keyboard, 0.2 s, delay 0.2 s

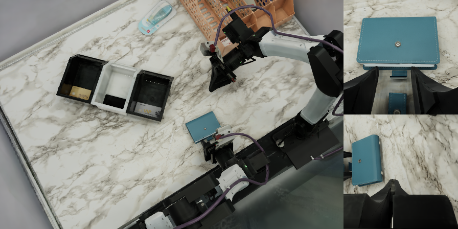R 137 989 358, -76 43 -49, -27 48 83, 0. L 131 1042 188, -43 39 81, 89 5 45, 45. Camera 1062, 0 97 25, 100 0 0

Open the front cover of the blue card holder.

L> a2 r11 w3
